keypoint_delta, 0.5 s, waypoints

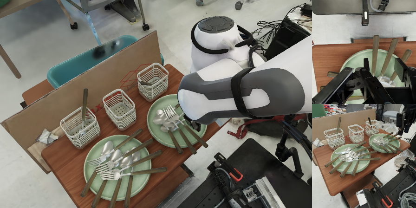R 139 676 378, 8 99 -8, -76 0 -65, 46. Camera 822, 0 84 55, 100 0 0

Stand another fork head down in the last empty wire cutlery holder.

R513524482493500498495500510
